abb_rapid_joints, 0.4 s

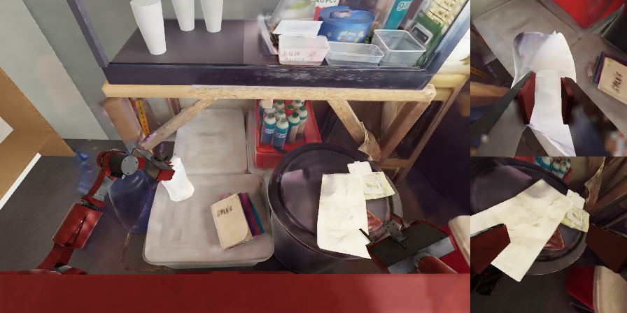R joints 71 -58 -83 -133 20 61 -13, 350 -419 129, 78 2 -62, 33 -86 40, 91. L joints -104 -91 109 -91 -17 67 21, 650 262 21, 50 -40 -77, -63 -78 0, 22. Torso joints 386. Base. Camera 94 -2 760, 64 0 -77, 0 -100 0
T_ROB_R: MoveAbsJ [70.8,-58.4,-82.8,-132.8,20.2,60.9,-13.1], vmax, fine, tool0;
T_ROB_R: g_MoveTo 91.5;
T_ROB_L: MoveAbsJ [-103.9,-91.4,108.6,-90.9,-16.6,66.9,21.0], vmax, fine, tool0;
T_ROB_L: g_MoveTo 21.5;
Set_torso [386.0];
Set_base [0.0,0.0,0.0];

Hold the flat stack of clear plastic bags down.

T_ROB_R: MoveAbsJ [76.2,-44.0,-83.3,-129.3,42.6,62.9,-20.1], vmax, fine, tool0;
T_ROB_L: g_MoveTo 91.6;
Set_base [0.0,0.2,-0.1];
